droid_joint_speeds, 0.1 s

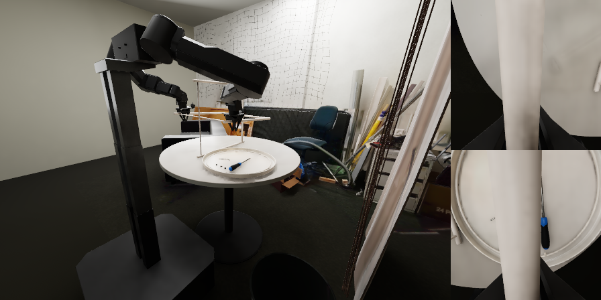R joints -56 47 84 -110 -83 -62 62, 382 -238 213, 9 1 -100, -2 -100 -1, 20. L joints 64 -48 -92 113 93 66 -54, 378 234 222, 9 1 -100, 0 -100 -1, 23. Camera -384 -854 409, 71 63 -31, 67 -75 0

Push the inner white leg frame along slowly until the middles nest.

[-0.07, -0.01, 0.03, -0.03, -0.02, -0.06, 0.07, 0.81, -0.04, 0.02, 0.00, -0.06, 0.00, -0.06, 0.02, 0.76]
